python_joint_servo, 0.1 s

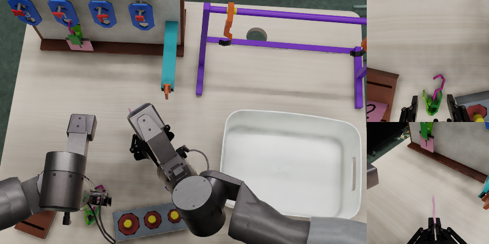R joints 26 20 -82 -93 50 18 -40, 367 112 86, 64 49 -60, 60 -80 -2, 2. L joints -20 54 66 -117 -122 28 74, 217 207 35, 0 0 -100, 3 -100 0, 50. Camera 124 9 975, 28 2 -96, 7 -100 0
right.servo_j([0.452, 0.341, -1.431, -1.626, 0.867, 0.322, -0.700])
right.gripper.move(0.002)
left.servo_j([-0.347, 0.945, 1.159, -2.037, -2.127, 0.491, 1.286])
left.gripper.move(0.050)

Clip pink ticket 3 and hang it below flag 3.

right.gripper.move(0.000)
left.servo_j([-0.407, 0.946, 1.246, -2.012, -2.127, 0.457, 1.245])
